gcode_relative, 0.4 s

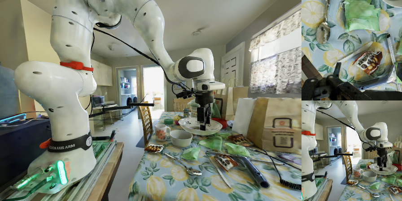R 555 49 176, 5 0 -100, 70 71 4, 88. Camera 278 -375 347, 6 99 -9, 100 -6 -3

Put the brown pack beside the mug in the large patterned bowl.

G91 G1 X40.0 Y-14.2 Z-67.3 A0.7 B1.9 C-17.3 S87.6
